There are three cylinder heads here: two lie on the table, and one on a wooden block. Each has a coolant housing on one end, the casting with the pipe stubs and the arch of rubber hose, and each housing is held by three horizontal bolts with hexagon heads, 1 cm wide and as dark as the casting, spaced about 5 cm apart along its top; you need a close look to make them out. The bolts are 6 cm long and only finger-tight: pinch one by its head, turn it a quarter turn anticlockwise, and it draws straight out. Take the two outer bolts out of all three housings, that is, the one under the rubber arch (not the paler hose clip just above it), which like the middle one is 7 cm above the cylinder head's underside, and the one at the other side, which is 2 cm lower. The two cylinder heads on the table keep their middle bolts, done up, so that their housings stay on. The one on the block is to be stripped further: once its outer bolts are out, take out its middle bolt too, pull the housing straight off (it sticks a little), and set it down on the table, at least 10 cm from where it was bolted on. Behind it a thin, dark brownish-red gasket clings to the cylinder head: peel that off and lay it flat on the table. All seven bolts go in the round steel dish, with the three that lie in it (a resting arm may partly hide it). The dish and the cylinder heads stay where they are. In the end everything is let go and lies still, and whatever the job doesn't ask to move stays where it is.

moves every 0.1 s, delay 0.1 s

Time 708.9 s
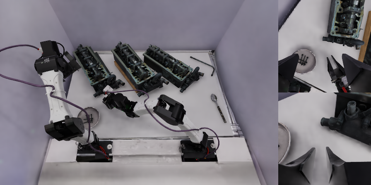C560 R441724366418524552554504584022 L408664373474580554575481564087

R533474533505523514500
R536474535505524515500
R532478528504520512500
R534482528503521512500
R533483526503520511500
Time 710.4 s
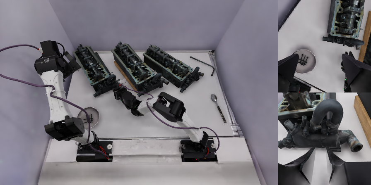C560 R457720387442506582581515556022 L408664373474580554575481564087

R502499510501503501500
R503501509500503500500
R504503508500503499500
R504502507500503499500
R504502505500503499500
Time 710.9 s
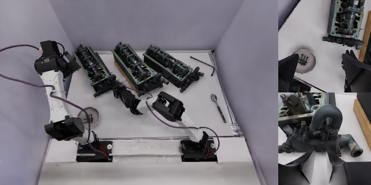C560 R456719389443504582582516556022 L408664373474580554575481564087

R505503504500503499500
R506504504499503498500
R506503504499503498500
R505503504
R504501503
R503499502
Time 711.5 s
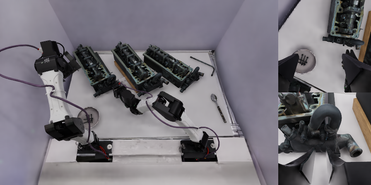C560 R456720390444506583582515555022 L408664373474580554575481564087

R502498501
hold
R500498500
R500498500
R500498500
R500498500
R500498500
R500498500
R500498500
hold
R498498502501500501500
R497498505
R496498507501500502500
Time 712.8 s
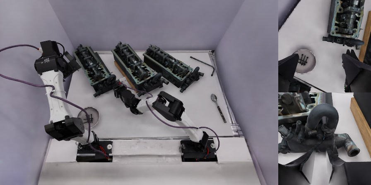C560 R457720391445506583583515554022 L408664373474580554575481564087

R495499509
R495504508
R494509507
R494512505
R494512503
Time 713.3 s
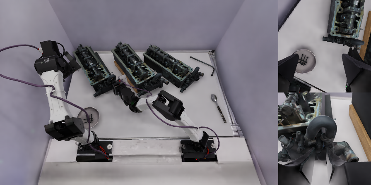C560 R456717394446503584584516552022 L408664373474580554575481564087

R495511502
R496511502
R496511502
R495511502
R495511501
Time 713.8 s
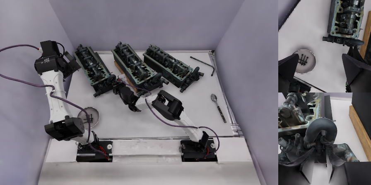C560 R455717396447503585584516552022 L408664373474580554575481564087

R494512500499498498500
R494511499499498498500
R494511499499498498500
R495511498499498498500
R496511498499498498500
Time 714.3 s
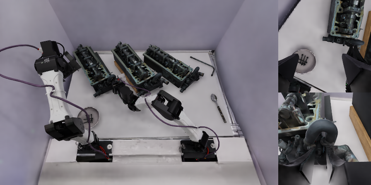C560 R454717396447503585584516552022 L408664373474580554575481564087

R496511498499498498500
R496512498499498498500
R496511498499498498500
R497510498
R498507498
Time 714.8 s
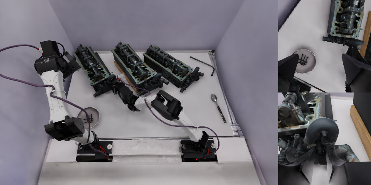C560 R454719396446504584584516552022 L408664373474580554575481564087

R499502499
R499498499
R500498500
hold
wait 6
R499498500500499501478
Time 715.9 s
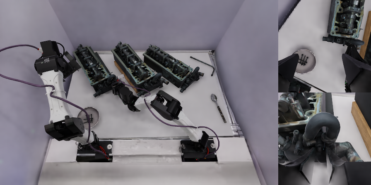C560 R454720396446505584583515553022 L408664373474580554575481564087

R498498499501499501478
R498498499501499501486
R498498498501499500490
R498498499502499499490
R498498499503499498490
R498498499506499492490
R498498500510499487490
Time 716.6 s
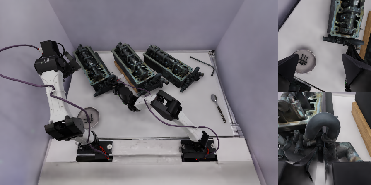C560 R454720396445505584583515553011 L408664373474580554575481564087

R498498500514499481490
R498498500517499476490
R498499500518499474490
R498499500518500473491
R498499500518500473491
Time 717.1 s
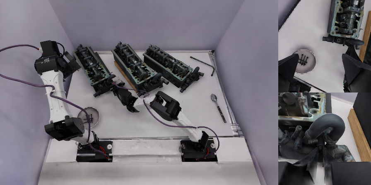C560 R453720395445504583583489555010 L408664373474580554575481564087

R498499500519500473491
R498500500518500473491
R498500500518500473491
R498500500518500474491
R498500500518499474491
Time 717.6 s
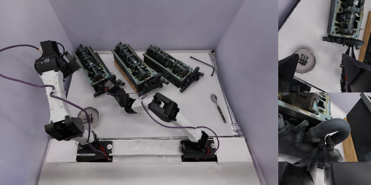C560 R452721395445504584573454550010 L408664373474580554575481564087

R498500500518499474491
R498500500518499474491
R498501499518499474491
R498501499518499474491
R498501500518499474491
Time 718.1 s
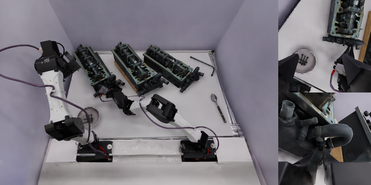C560 R452721394445504584554425539010 L408664373474580554575481564087

R498501499518499474491
R498502500518499474491
R498502500517499475491
R498502500515499479491
R498501500512499483491
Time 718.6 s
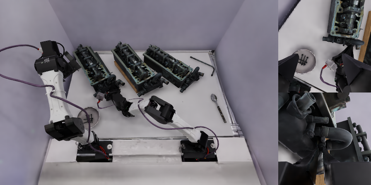C560 R452722394446504584527406522010 L408664373474580554575481564087

R498501500508499489491
R498500500505499494491
R498500500502499497491
R498500500
R497500500
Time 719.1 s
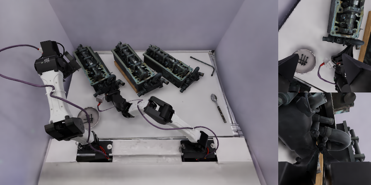C560 R452723394446504584515402515010 L408664373474580554575481564087

R497500500
R498500500
R498500500
R497500500
R497500500
R497500500
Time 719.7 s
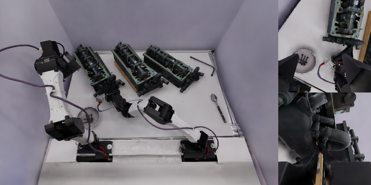C560 R452723394446504584515402514010 L408664373474580554575481564087

R497500499
R497500499
R498498497
R500497495
R503496490
R507495486
R512494481498499504491
R515493477495499507491
R517492474492500511491
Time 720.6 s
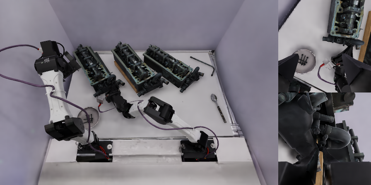C560 R453723392445503584515402514010 L408664373474580554575481564087

R517490473489501514491
R517489472489502515491
R517488472490502514491
R509486470493502512491
R501483468495502511491
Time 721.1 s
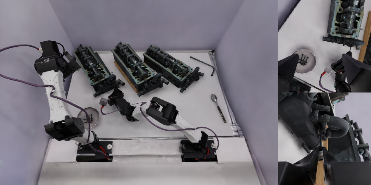C560 R458722386444505583526406523010 L408664373474580554575481564087

R487482464495502511491
R476480457494500512491
R475480460495498511491
R470480458490496511491
R477486466485497508491
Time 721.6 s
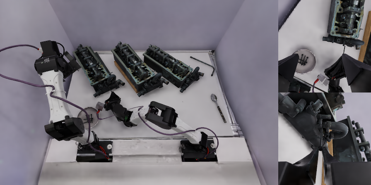C560 R451720374444504582534410528010 L408664373474580554575481564087

R485490477486498506491
R486487477483497505491
R485483476480495505491
R480480475477492506491
R476476475475490507491
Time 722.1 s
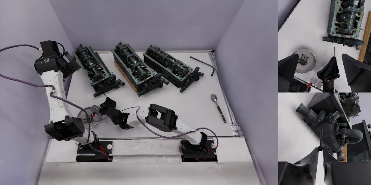C560 R444724367439518577533417545010 L408664373474580554575481564087

R474476475474488507491
R475480476473487505491
R477479477473487504491
R480476480473487504491
R483473478472488503491
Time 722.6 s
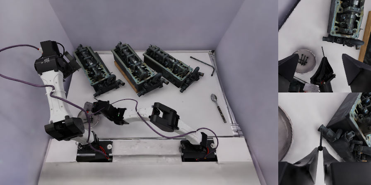C560 R432720359426533558527436572010 L408664373474580554575481564087

R486473477472488502491
R489482469472489500491
R490494459472490498491
R494513452475494498491
R498527452479498498491
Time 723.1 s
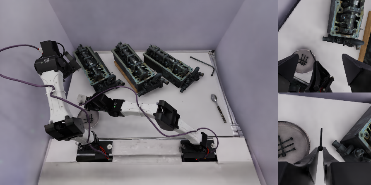C560 R423708352416542535518461590010 L408664373474580554575481564087

R500538453483500498491
R503542459489505500491
R505537470494509504491
R505525483498510506491
R503512494501511508491
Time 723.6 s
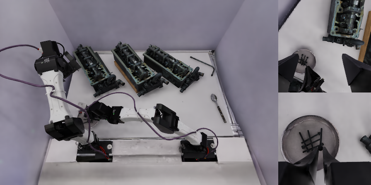C560 R423720337416548526516476596010 L408664373474580554575481564087

R500501501502510509491
R500500504503510509491
R502505502502508506491
R503509499502507504491
R503513498501506503491
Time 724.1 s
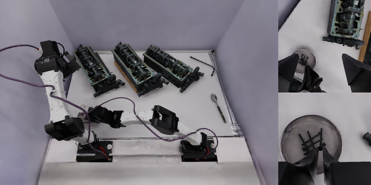C560 R422722337415541533524476594010 L408664373474580554575481564087

R503517497501505501491
R504519497501505500491
R505518497500505499491
R506514497500504499491
R506510496500504500491
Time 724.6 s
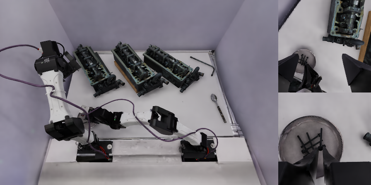C560 R422724338415539535527476593010 L408664373474580554575481564087

R506509496500504500491
R506509496500504500491
R506508496500503499491
R503502498
R501497501
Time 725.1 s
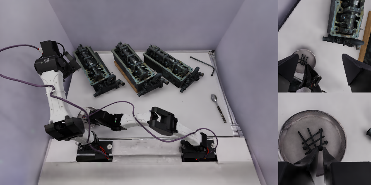C560 R423727336416540536529476593010 L408664373474580554575481564087

R500496502
R500497502
R500497501
R500498501
R500497501
R500497501
R500498501
R500498501
R500498501
R500497500500500500514
R500497500500500500513
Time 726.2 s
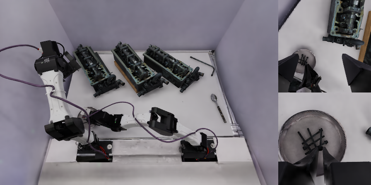C560 R423727336416540538530476592010 L408664373474580554575481564087

R500491501500500500512
R500486500
R500473501
R500460501
R500453507499503504500
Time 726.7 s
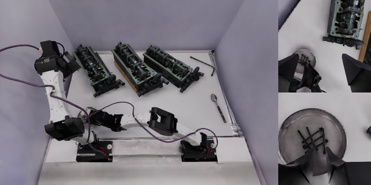C560 R424728336417542537529475592022 L408664373474580554575481564087

R499447512498506509500
R501456522496511513500
R504470529495516515500
R508483537493520518500
R512491542493523520500
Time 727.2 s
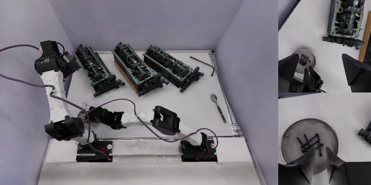C560 R424718339417537542537481591022 L408664373474580554575481564087

R515497543492524521500
R515496542492524522500
R515497541492524524500
R517502540492524523500
R520508540492524523500
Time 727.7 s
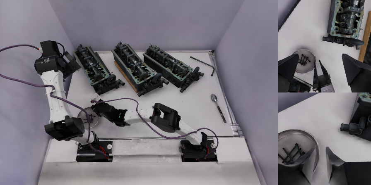C560 R429718353424524560562500579022 L408664373474580554575481564087

R522514540492524522500
R523521539492522520500
R523526536492520518500
R517524525494515512500
R513521522495512510500
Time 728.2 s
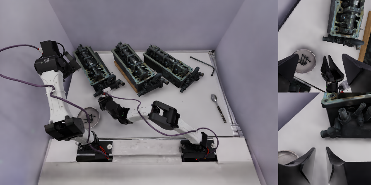C560 R436719367436513576576524560022 L408664373474580554575481564087

R509519520496510508500
R507519518496508506500
R503519516497506503500
R499516515498504501500
R496510516499504501500
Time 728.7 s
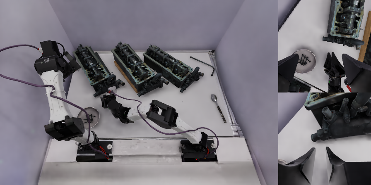C560 R438722372442511581579533552022 L408664373474580554575481564087

R495508514500503501500
R495509513
R496513512
R497514511499502497500
R498515511499501497500
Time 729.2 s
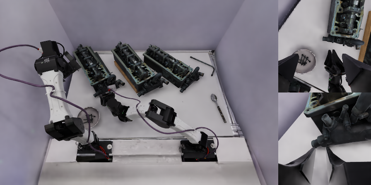C560 R436721375443508582579535551022 L408664373474580554575481564087

R498516509498501496500
R498517507498501496500
R499517506498501496500
R499517504499501496500
R500517504499500496500
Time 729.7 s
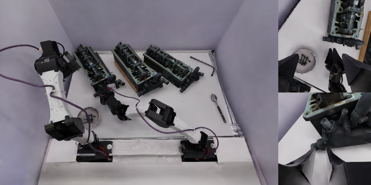C560 R436720377444508583579536550022 L408664373474580554575481564087

R500517504499500496500
R500516503499500496500
R501510503499500497500
R500503501
R499497500
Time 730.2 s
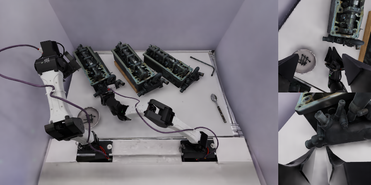C560 R436726378445511583581533549022 L408664373474580554575481564087

R499495500
R499496500
R499497499
R499497500
R499497500
R500497500
R500497499
R500497500
R499497502
R498497505
R497497508
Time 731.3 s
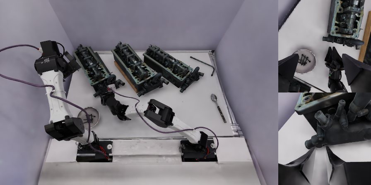C560 R436725378445511583580534549022 L408664373474580554575481564087

R497499510
R498505509
R498512507499500497500
R498517505498500496500
R498517503498500496500
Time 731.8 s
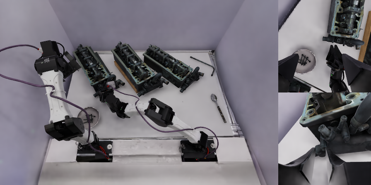C560 R434720381445508583579536549022 L408664373474580554575481564087

R499515503499500496500
R499513503499500497500
R499513504
R499513504499500497500
R500513503499500497500
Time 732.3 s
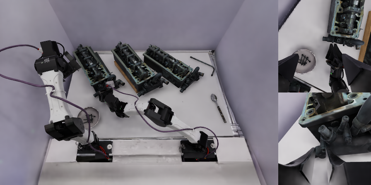C560 R433721382445508583579535549022 L408664373474580554575481564087

R500513502499500497500
R499513501499500497500
R498513501499500497500
R499513500499500497500
R500513500499500497500
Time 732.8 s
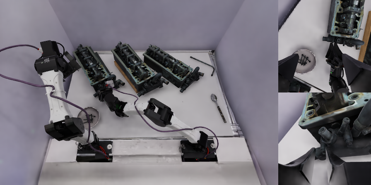C560 R432721383445508583579536549022 L408664373474580554575481564087

R501513499499500497500
R501513499499500497500
R501513499499500497500
R501512500499500497500
R501509500
R501504500
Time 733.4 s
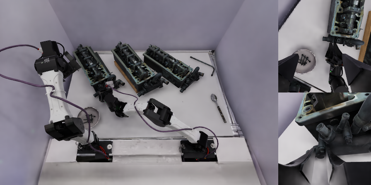C560 R432724383445510583580534549022 L408664373474580554575481564087

hold
R500498501
R500498501
R500498500
hold
R500498500
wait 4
R500498501500500500478
R500499501500501500478
R499498500500500501486
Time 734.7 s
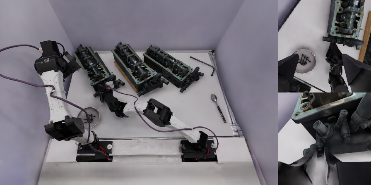C560 R433725383446511583581532549012 L408664373474580554575481564087

R499498501499500502492
R499498501500500500492
R499498501501499499492
R498498500505499493492
R498498500508498488492
R497497500512498482492
R498497500515497478492
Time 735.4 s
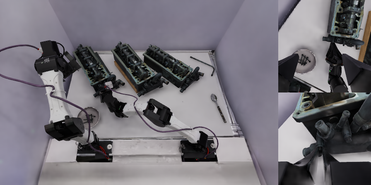C560 R433725383446512583583526550009 L408664373474580554575481564087

R498498500518497476492
R498498500518497475492
R498498500519497474492
R498498501519497474492
R498498501519497474492
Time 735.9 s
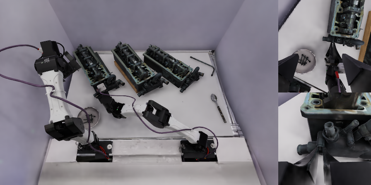C560 R432725383446512583583492555009 L408664373474580554575481564087

R498499500518497475492
R497499500518497475492
R497499500518496475492
R497500500518496474492
R497500499519495473492
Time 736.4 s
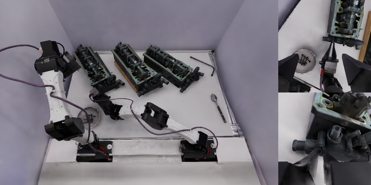C560 R432726382448512584574458552009 L408664373474580554575481564087

R496500498519494472492
R496500498519494471491
R496501499518494472492
R497501499518495472492
R497501499518495473492
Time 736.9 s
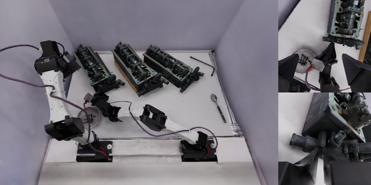C560 R431726382447511584554428543009 L408664373474580554575481564087

R496501498518495473492
R496501498516495476492
R497501499514495479492
R496500499509496486492
R496500499506497491492
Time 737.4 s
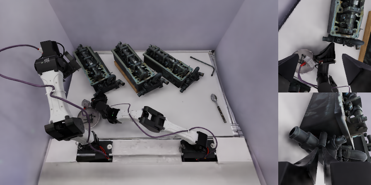C560 R431727381447512584529409530009 L408664373474580554575481564087

R496499499503497496492
R496499499502497498492
R496499499501497499492
R496499499
R496499499
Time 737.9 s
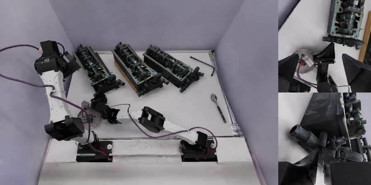C560 R431727381448512584523406527009 L408664373474580554575481564087

R496499499
R497499500
R497499499
R497499499
R497500499
R497499500
R498498497
R499496495
R503495490
R506494485
